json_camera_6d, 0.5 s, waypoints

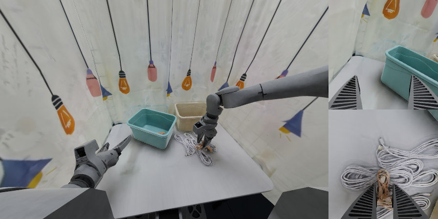R 250 233 638, -1 83 55, -38 -51 77, 39. L -242 168 506, -2 -20 98, 95 -32 -4, 119. Base. Camera 591, 1 -84 -55
{"right": {"position": [0.250, 0.233, 0.638], "rotation": [-0.924, 0.203, -0.324, -0.382, -0.512, 0.769], "gripper": 0.039}, "left": {"position": [-0.242, 0.168, 0.506], "rotation": [-0.323, -0.927, -0.192, 0.946, -0.320, -0.043], "gripper": 0.119}, "base": [0.000, 0.000, 0.000]}

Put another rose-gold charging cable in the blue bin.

{"right": {"position": [0.251, 0.245, 0.645], "rotation": [-0.920, 0.207, -0.332, -0.391, -0.510, 0.767], "gripper": 0.000}, "left": {"position": [-0.242, 0.168, 0.506], "rotation": [-0.322, -0.927, -0.192, 0.946, -0.320, -0.043], "gripper": 0.119}, "base": [0.000, 0.000, 0.000]}
